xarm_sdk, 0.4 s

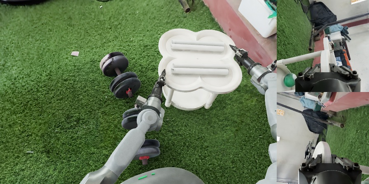R 695 -610 356, 97 12 -23, -19 -27 -95, 22. L 632 -202 363, 83 -52 -20, 5 -28 96, 21. Camera 131 61 1245, 43 -11 -90, -25 -97 0
right.set_servo_cartesian([694.7, -609.6, 356.2, -103.4, -13.7, -79.5])
right.set_gripper_position(191)
left.set_servo_cartesian([631.9, -202.3, 363.4, 101.5, -11.6, 55.4])
left.set_gripper_position(183)

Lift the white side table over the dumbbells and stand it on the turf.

right.set_servo_cartesian([695.0, -609.7, 372.2, -103.2, -13.6, -79.6])
right.set_gripper_position(0)
left.set_servo_cartesian([631.4, -202.6, 380.1, 101.0, -11.7, 55.3])
left.set_gripper_position(0)
